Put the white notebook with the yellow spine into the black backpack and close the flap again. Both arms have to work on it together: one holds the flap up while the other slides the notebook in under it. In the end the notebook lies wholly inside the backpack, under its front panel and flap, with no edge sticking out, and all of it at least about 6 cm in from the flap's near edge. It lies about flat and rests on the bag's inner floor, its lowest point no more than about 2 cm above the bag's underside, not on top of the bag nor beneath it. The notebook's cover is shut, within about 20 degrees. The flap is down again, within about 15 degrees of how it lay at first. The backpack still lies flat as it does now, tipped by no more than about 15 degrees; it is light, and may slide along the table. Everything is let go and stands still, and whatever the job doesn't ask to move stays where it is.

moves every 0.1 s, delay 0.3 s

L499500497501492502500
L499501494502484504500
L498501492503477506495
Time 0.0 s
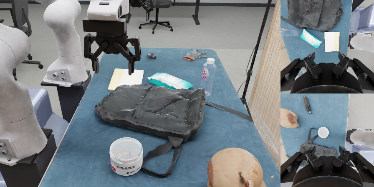C532 R481575395499600500401499511085e364491409 L496573522501600501401501511085e377492533

L498502491503474508495
L499503491503472509495
L500504492503471510500
L501505492503471510500
L501506492503471510500
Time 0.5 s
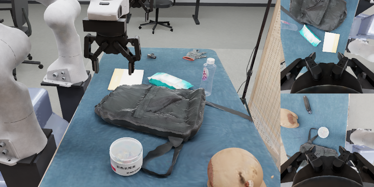C532 R481575395499600500401499511085e364491409 L495573520497600503400498490080e378491531

L501507492503471510495
L500507492503471510495
L500507492503471510495
L500507491503471509500
L500508491502470509500
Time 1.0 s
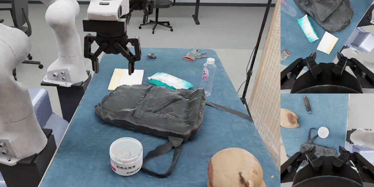C532 R481575395499600500401499511085e364491409 L494575517487599505411490456074e385488526

L500508491502470509500
L500509492502471510495
L500510492503471510495
L500511491503471510494
L500511491503471510500
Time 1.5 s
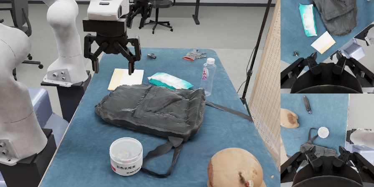C532 R481575395499600500401499511085e364491409 L494578514477597502433486427070e392486524

L500512490502471510500
L500513491502471509500
L500514491502471509495
L499515491503471509495
L500517490503471510493
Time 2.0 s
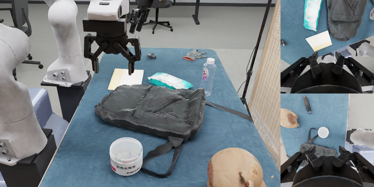C532 R481575395499600500401499511085e364491409 L494582512469595496463485408063e399485522

L500519490503471509500
L501523490502471509493
L501526490502471508500
L501530491503472508494
L500533491503473507500
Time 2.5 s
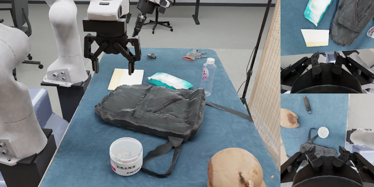C532 R481575395499600500401499511085e364491409 L493587509462592488499487401054e405484522

L499534492503475507494
L499535492502477506500
L499536493502479505494
L499536494502480505500
L498537494502482505494
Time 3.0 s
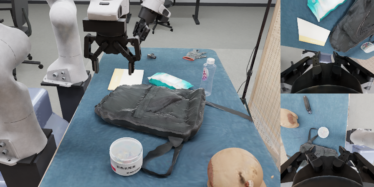C532 R481575395499600500401499511085e364491409 L493596505460589479531492405045e413483523

L498537494501484504500
L499538495501486504492
L499539495501487503500
L499540496501488503494
L499540496501490503500
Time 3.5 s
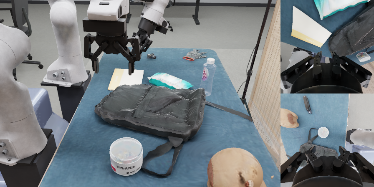C532 R481575395499600500401499511085e364491409 L493608503460588473551496414036e420484524

L498540497500491503494
L498541497500493502500
L499541498500494502493
L498538498500495501500
L499530497500496501500
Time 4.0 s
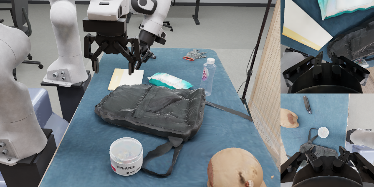C532 R481575395499600500401499511085e364491409 L493621502461587470560499420027e429485526

L499526497500497501500
L499523498
L499520498
L499518498
L499517498
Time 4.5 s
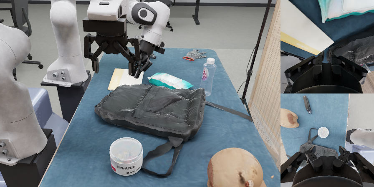C532 R481575395499600500401499511085e364491409 L493631502461587469563500422021e439487528

L499516497
L500516497
L500515497
L500513497
L500509497
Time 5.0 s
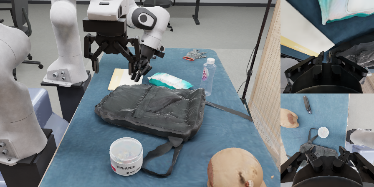C532 R481575395499600500401499511085e364491409 L493636502461587469564501423021e443489528

L500507497
L501505497
L501505497
L501505497
L501504498
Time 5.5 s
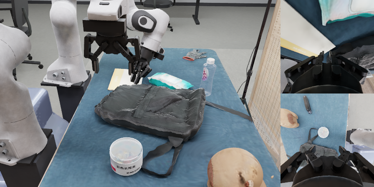C532 R481575395499600500401499511085e364491409 L492639502461587469564501423021e445490529

L500503498
L501502499
hold
hold
hold
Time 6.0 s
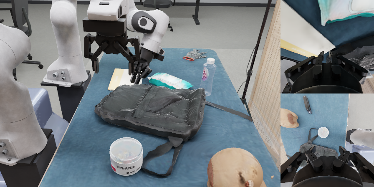C532 R481575395499600500401499511085e364491409 L492640502461587469564501423021e446490529

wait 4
L498501503
L497502505
L497503507
L496504509
L495505511
L495505512
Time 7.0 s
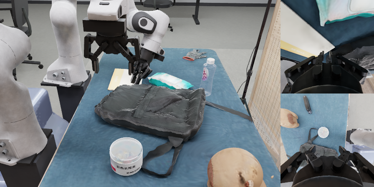C532 R481575395499600500401499511085e364491409 L493640501461587468564500423021e447490529

L495506510
L495507508
L495508507
L495509506
L496509506
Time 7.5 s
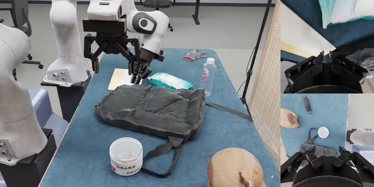C532 R481575395499600500401499511085e364491409 L493641503461586468564500423021e448491530

L496509506
L496509506
L497509506
L497508505
L500500500
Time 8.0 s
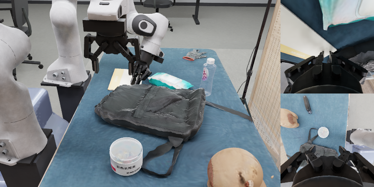C532 R481575395499600500401499511085e364491409 L492644503461586468564500423021e450492530

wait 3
L500502500
L499504500
L497506506
L495507512501502500500
L490508525501504500500
L486510538501507500500
L481511551501508500500
L476511561502509500500
L471511566502509501500
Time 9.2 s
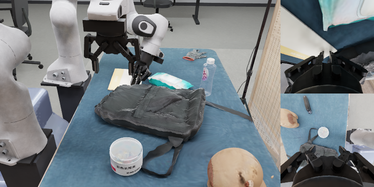C532 R481575395499600500401499511085e364491409 L492644504461586468563499422021e450492531

L466512567503509501500
L461512566503509501500
L457513564503509502500e493498515
L457514558504509502500
L452514560504509502500e493498514
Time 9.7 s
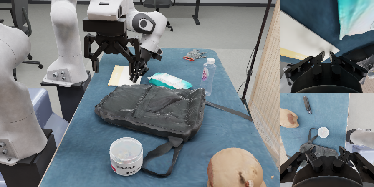C532 R481575395499600500401499511085e364491409 L490644517460586470556497417021e449491533

L453514557503508502500
L450517558504509503500e495499515
L451516556504507503500
L446520560505508504500e497500515
L446520559504506504500
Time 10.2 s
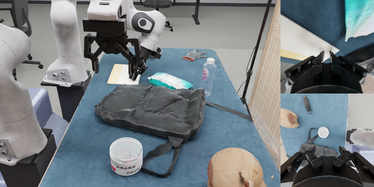C532 R481575395499600500401499511085e364491409 L490644521460587470553496416021e448491534

L442519557503507504500e496500516
L444518552503506504500
L437522555504507505500e498501516
L438522552503505505500
L440522546502505504500
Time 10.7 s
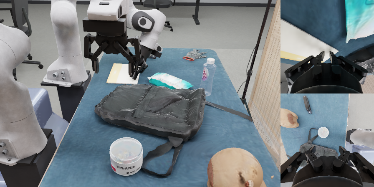C532 R481575395499600500401499511085e364491409 L490644524461588473550496414021e448491535

L444522539502506505500e502502514
L437521548503507505500
L440521543503506505500e500502516
L441521540502505505500
L435523543502506505500e501503517
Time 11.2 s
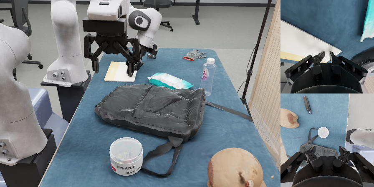C532 R481575395499600500401499511085e364491409 L485644533460588475547496412021e446490536

L438522540502506505500
L430526543503507506500e503504518
L432526540502504506500
L428528539502505507500e505505519
L429529537501503507500
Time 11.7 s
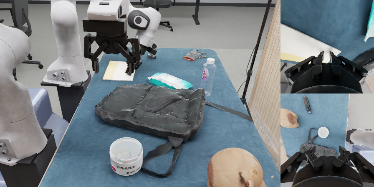C532 R481575395499600500401499511085e364491409 L484644536460589477544496410021e445490536

L429529534502504507500e507506519
L431529532501503507500
L425533533502503508500e511507520
L425534531501502508500
L426533528501502508500e511508520
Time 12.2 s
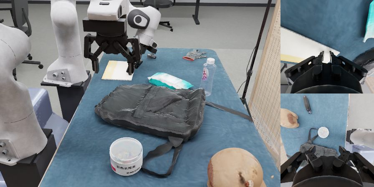C532 R481575395499600500401499511085e364491409 L485644537461589478542496410021e444490536

L427533526501502508500e512508520
L427532526501502508500
L416538529502503510500e514509521
L500500500500500500500
L500500500
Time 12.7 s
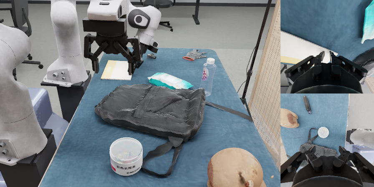C532 R481575395499600500401499511085e364491409 L487644538463590478542495409021e445490536

L498500501
L496501502
L496501502
L496501502
L496501502
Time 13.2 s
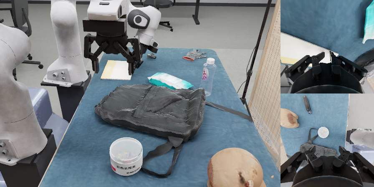C532 R481575395499600500401499511085e364491409 L486644539463590479541496409021e445490536

L496501502
L494496501500500501480
L493492500500500501480
L484492495501496502483
L476492489501493503493
L477491489501493503500
L475492488501492504500
L476492488502491504500
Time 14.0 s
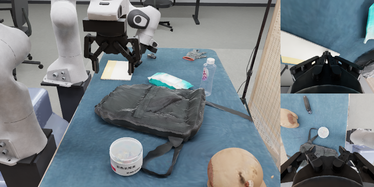C532 R481575395499600500401499511085e364491409 L485644539462590478542496409001e444490536

L477492487502491504499
L479492488502491503499
L481492488502492503499
L486492490502495502499
L488493491502496502499
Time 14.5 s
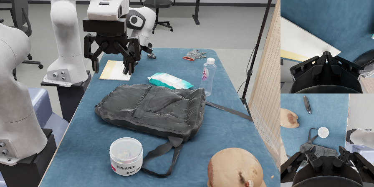C532 R481575395499600500401499511085e364491409 L479644536461589475550498414001e442488536

L490494491502496501499
L492494492502497501499
L493496493
L493499493
L494499494
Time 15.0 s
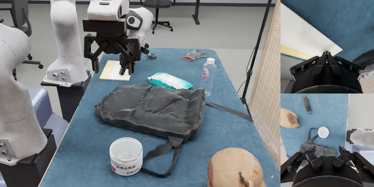C532 R481575395499600500401499511085e364491409 L475644534460588473555499416001e440488535

L495499494
L495499494
L495498494
L495498494
L495498494
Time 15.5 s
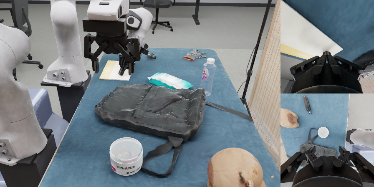C532 R481575395499600500401499511085e364491409 L474644534460588473555499417001e440488535

L495498495
L496499496
L498499498
hold
hold
L502499501
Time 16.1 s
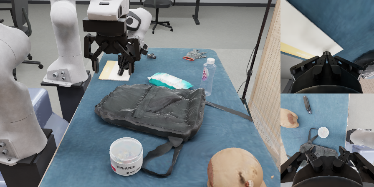C532 R481575395499600500401499511085e364491409 L473644533460588474556501417001e439487534

L503499501
L503499501
L503499501
L503499501
L503499501
L502499501
L502500501
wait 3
L500504500
L499505504
L498507507499501500499
L496508511
L494509513499503500499
L493510515499504501499
